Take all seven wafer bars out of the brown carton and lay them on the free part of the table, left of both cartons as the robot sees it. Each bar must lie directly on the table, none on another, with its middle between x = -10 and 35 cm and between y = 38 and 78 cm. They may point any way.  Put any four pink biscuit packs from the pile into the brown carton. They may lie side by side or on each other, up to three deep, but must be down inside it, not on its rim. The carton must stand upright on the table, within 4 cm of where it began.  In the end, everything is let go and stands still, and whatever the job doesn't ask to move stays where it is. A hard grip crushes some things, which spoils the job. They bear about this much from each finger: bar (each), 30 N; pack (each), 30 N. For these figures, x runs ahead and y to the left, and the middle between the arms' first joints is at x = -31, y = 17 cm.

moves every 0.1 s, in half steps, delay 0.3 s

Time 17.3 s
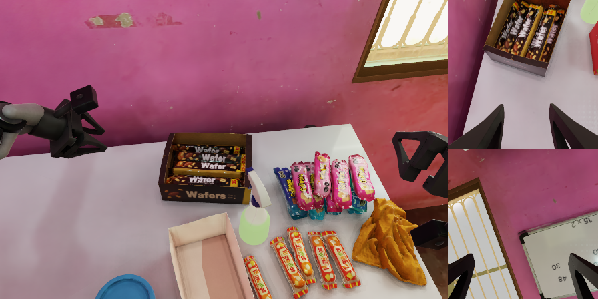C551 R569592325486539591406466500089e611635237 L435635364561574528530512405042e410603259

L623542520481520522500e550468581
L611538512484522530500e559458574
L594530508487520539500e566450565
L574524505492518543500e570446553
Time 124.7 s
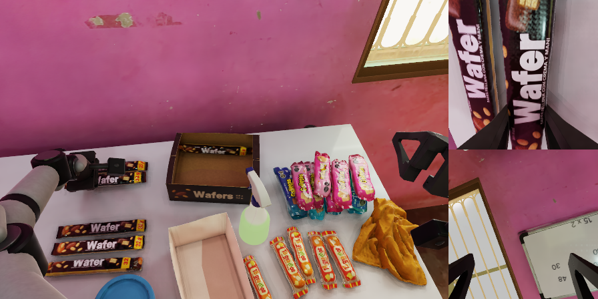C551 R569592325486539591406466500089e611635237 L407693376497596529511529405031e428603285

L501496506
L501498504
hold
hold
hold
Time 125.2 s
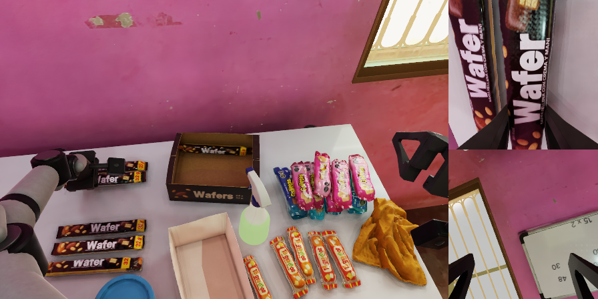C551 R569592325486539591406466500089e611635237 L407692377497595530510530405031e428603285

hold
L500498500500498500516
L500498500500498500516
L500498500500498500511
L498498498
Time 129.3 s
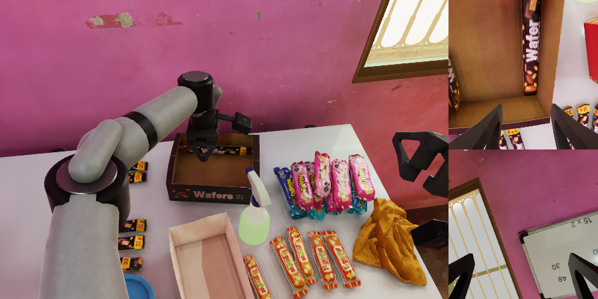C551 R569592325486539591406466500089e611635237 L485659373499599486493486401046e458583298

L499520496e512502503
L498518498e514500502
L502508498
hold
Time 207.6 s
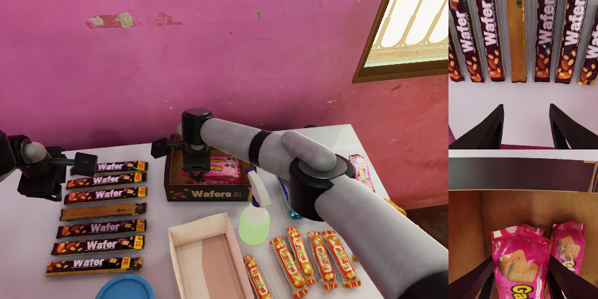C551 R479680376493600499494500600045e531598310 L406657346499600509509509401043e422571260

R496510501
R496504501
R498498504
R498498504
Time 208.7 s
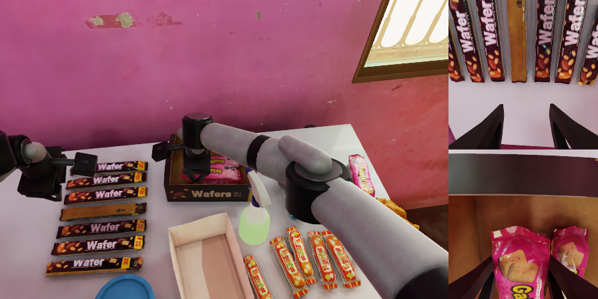C551 R478684376493600500494499600045e530600310 L406657346499600509509509401043e422571260

R498498500500500502511
R498498500498500500507
R502498500
R504476499
R504452497
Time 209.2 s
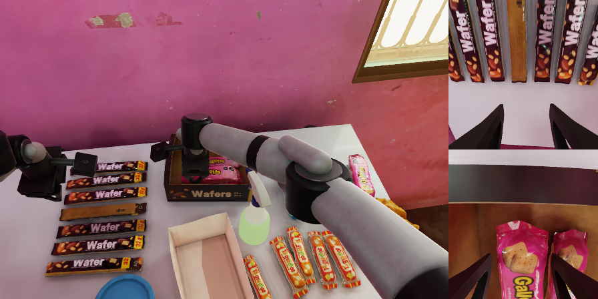C551 R477683376492600500494499600056e530599310 L406657346499600509509509401043e422571260

R508420503502496500500
R525410509502494498500
R544436518504484497500
R555466525507472495500
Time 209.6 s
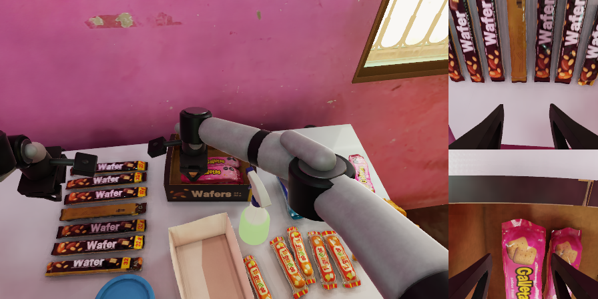C551 R476677375491600500492500600056e532596310 L406657346499600509509509401043e422571260

R563492524505466495500
R569498527507464495500
R569494529509464495500
R567494529509464493500
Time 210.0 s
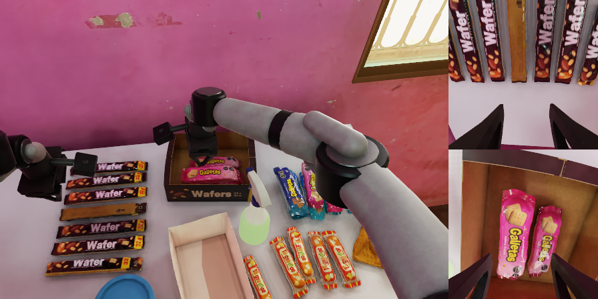C551 R483666378491600502477496597056e540589310 L406657346499600509509509401043e422571260

R565494526509466493500
R563496524507466493500
R566496520507468495500
R566498519507470495500
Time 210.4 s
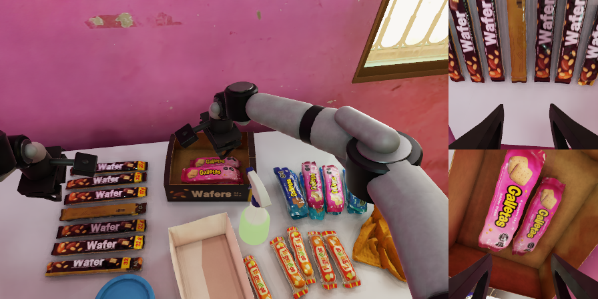C551 R495665384493600506453491588056e550587311 L406657346499600509509509401043e422571260

R572498517507474495500
R564496516505474495500
R563496510505476495500
R565496508504478497500
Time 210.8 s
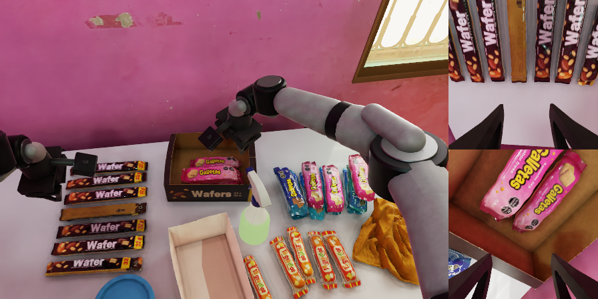C551 R506665386494599509433489574056e557586310 L406657346499600509509509401043e422571260

R568496507502480498500
R566496502501482496500
R567498498501486496500
R567496496500488498500
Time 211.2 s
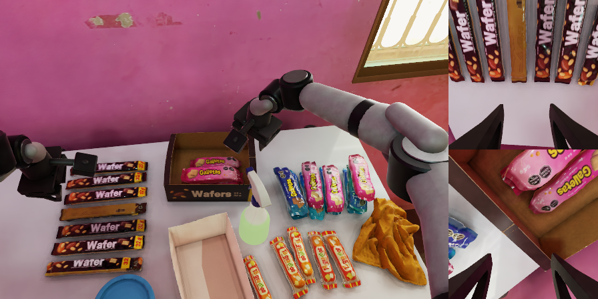C551 R517664387494599510421489560056e563585309 L406657346499600509509509401043e422571260

R567496494500488498500
R567496492501488496500
R566496492499488496500
R567496492499486496500
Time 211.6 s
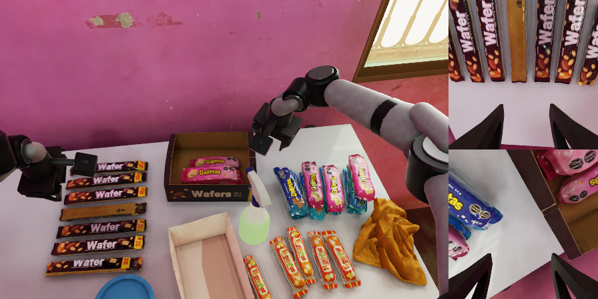C551 R529663386494599508414491551056e568584308 L406657346499600509509509401043e422571260

R567496492498488498500
R569496493500490498500
R567498492500488498500
R566498490499488496500
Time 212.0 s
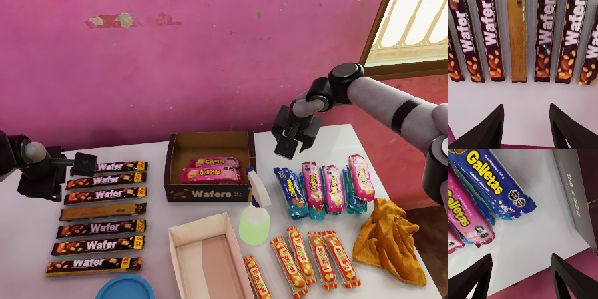C551 R541663383496600506409494542056e573583306 L406657346499600509509509401043e422571260

R566498490498488498500
R564498490498488498500
R566500490498490498500
R566500490496488498500
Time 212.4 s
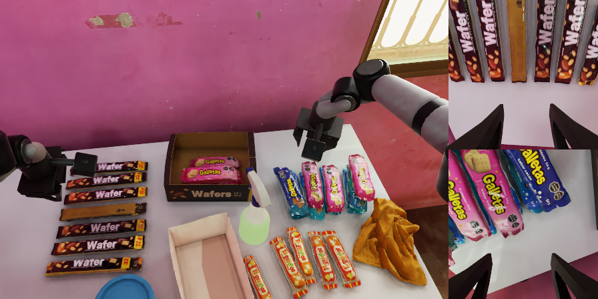C551 R553662381497600505406495533056e577583304 L406657346499600509509509401043e422571260

R564500490496488498500
R564502488499488496500
R562502486498488498500
R566500486496488498500
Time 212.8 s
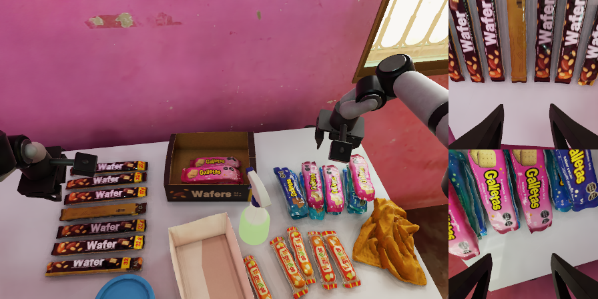C551 R566661379497600504403497524056e579584304 L406657346499600509509509401043e422571260

R562502486496488498500
R558506485496490498500
R544508487496494498500
R530514490498496500500
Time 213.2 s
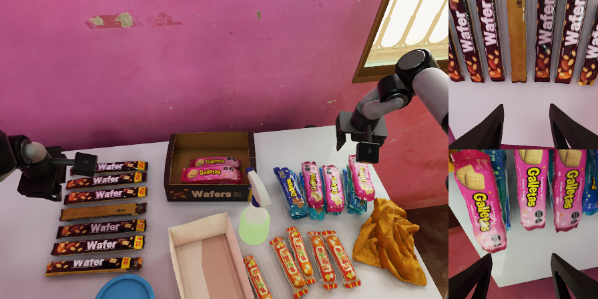C551 R577660377499600503401498514056e582586304 L406657346499600509509509401043e422571260

R523518493498494500500
R523520491496494499500
R517516492
R505518495e496498501
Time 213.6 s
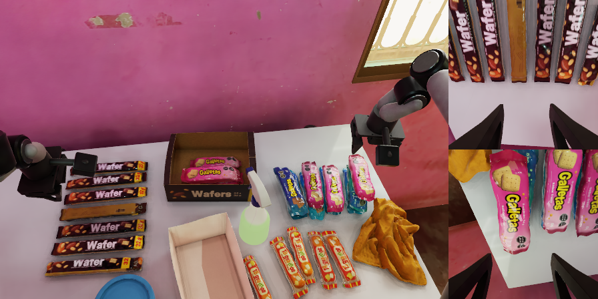C551 R585661376499600502400499510056e586589304 L406657346499600509509509401043e422571260

R500516498e492496501
R504514501
R499514504
R500518502
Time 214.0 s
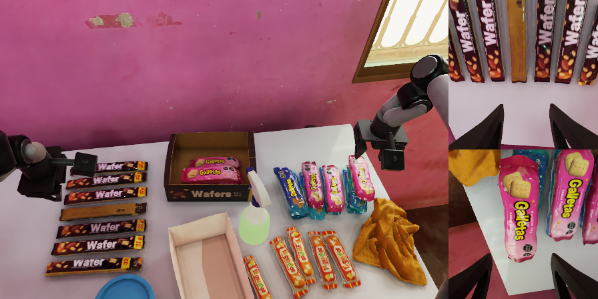C551 R588664374499600500400499508056e587591304 L406657346499600509509509401043e422571260

R500518500
R498512500
R500506500
hold
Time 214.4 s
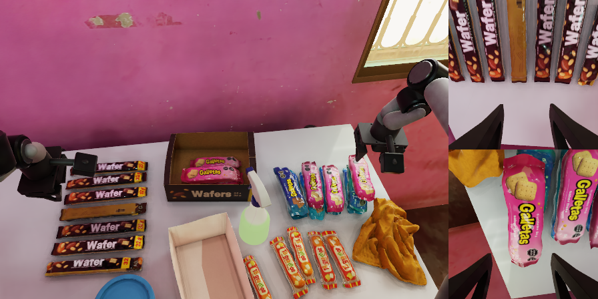C551 R588666374500600500400500508056e587592304 L406657346499600509509509401043e422571260

hold
hold
hold
R498512500
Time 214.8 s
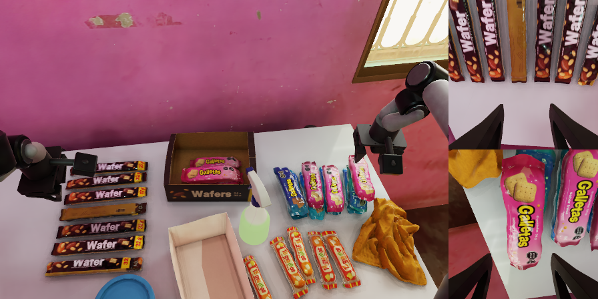C551 R588667374500600500400500508056e587592304 L406657346499600509509509401043e422571260

R498520500
R496534499
R498542500
R494538499
R494530499e494506503
R496522501e492500503
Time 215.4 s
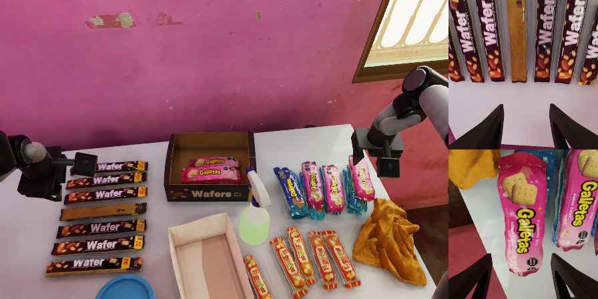C551 R588671374500600500400500508056e587594304 L406657346499600509509509401043e422571260

R500518500
R502514500
R504514501
R504518499
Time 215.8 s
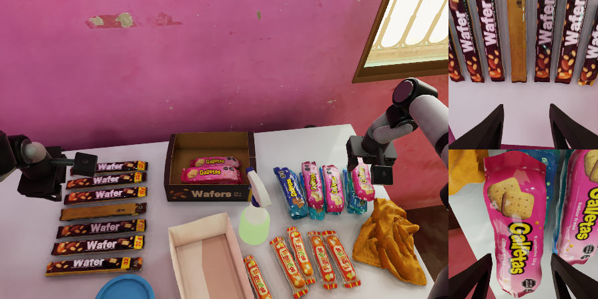C551 R587677374499600500400499508056e586597305 L406657346499600509509509401043e422571260

R500518500
R498514500
R498506500502502500495e494494501
R500502500500502500495e494492501
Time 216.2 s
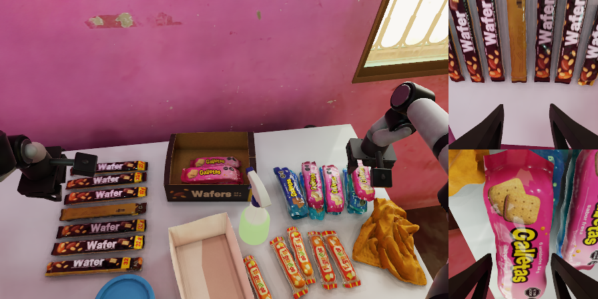C551 R587680374500600500400500508056e586598305 L406657346499600509509509401043e422571260

R502496502500500500493
R499494504502500500493
R500498498500500498493
R500500498498500500493
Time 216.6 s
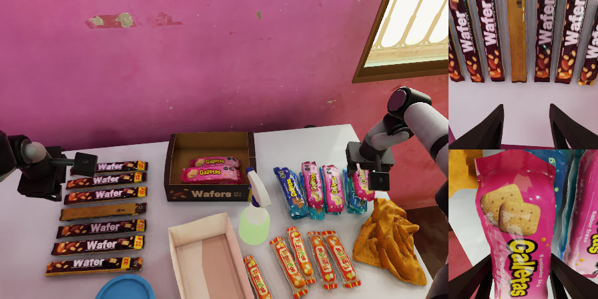C551 R587682375500600500400500509050e585598306 L406657346499600509509509401043e422571260

R504500501500500498495
R504502499500500498495
R498500498500500500506
hold
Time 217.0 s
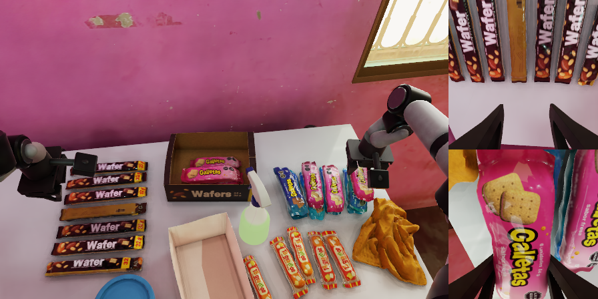C551 R587681375500600501400500508046e585598306 L406657346499600509509509401043e422571260

hold
hold
R500488500
R500476500
R500444502
